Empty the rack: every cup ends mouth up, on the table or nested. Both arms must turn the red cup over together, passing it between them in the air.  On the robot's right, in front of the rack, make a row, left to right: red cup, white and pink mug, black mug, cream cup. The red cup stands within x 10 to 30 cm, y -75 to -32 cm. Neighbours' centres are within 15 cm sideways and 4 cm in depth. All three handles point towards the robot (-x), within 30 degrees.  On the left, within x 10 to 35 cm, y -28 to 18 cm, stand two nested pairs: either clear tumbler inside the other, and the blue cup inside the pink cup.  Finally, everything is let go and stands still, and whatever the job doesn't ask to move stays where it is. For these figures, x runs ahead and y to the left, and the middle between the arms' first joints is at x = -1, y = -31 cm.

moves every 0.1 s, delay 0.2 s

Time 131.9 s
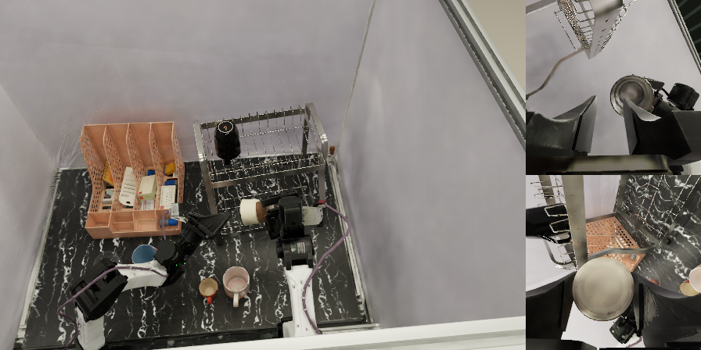C555 R502765404484554583520584450068 L473776408559456567489413453033

R488493496502498511490 L503491499500500494500
R489493496502499510490 L503491499500500495500
R489494496502499509490 L503490499501500495500
R490494496502499509490 L504491499500500495500
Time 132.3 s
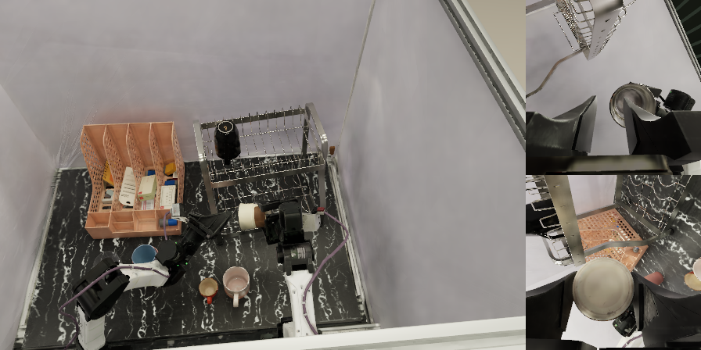C555 R500768402479554582514584448068 L473775408558455568487413453033

R490493496503498508490 L504492499500500495500
R491491498503498507490 L503493499500500495500
R492489500504499505490 L502494499500500496500
R493487501504499505490 L501494499500500496500
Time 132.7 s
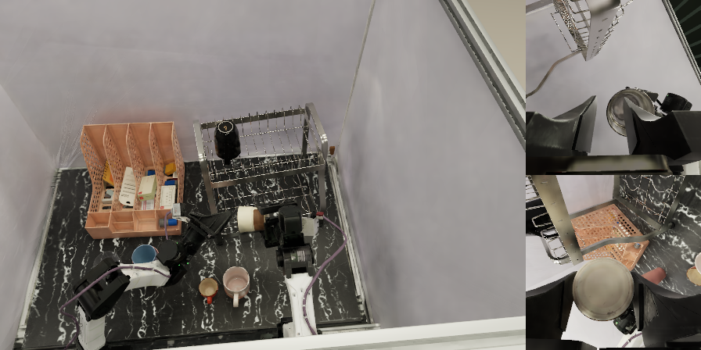C555 R499770400477554581510584446068 L474775408558454568486413453033

R494487501504499504490 L501493499500500496500
R495488501504499504490 L501493499500500496500
R495488501504499503490 L501493499500501496500
R495489500503499503490 L500495499500501497500
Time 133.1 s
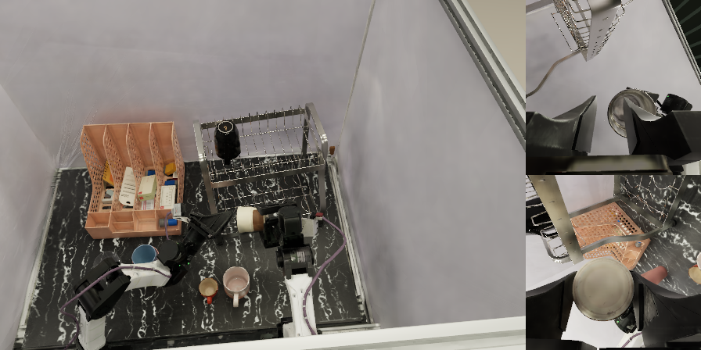C555 R499770400476554581508584447068 L474775408557454568486413453033

R496491500503499502490 L499498500
R497494500
R499495500
R500496500
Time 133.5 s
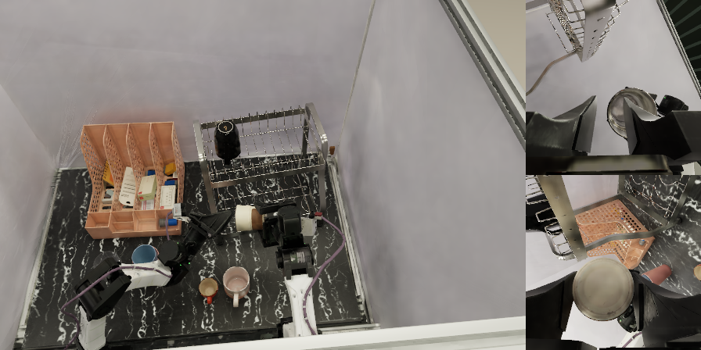C555 R498768401474551582507585448068 L475773408556452568483413453033

R500498500
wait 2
L506500498500499501500
L513499495500498501500
L518498495
L521499495
